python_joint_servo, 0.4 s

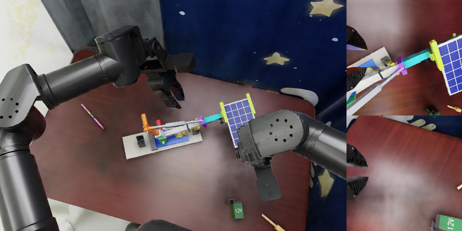R joints -129 -35 127 -112 15 -46 69, 397 -180 165, 24 -26 -93, -41 84 -35, 15. L joints -102 39 -100 -86 47 37 -67, 499 91 154, -17 -47 -86, -99 6 16, 28. Camera 148 14 969, 35 9 -93, 26 -97 0
right.servo_j([-2.256, -0.612, 2.209, -1.950, 0.256, -0.800, 1.207])
right.gripper.move(0.015)
left.servo_j([-1.773, 0.677, -1.754, -1.495, 0.827, 0.649, -1.177])
left.gripper.move(0.028)

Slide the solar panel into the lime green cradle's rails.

right.servo_j([-2.245, -0.546, 2.202, -1.897, 0.155, -0.806, 1.208])
left.gripper.move(0.029)
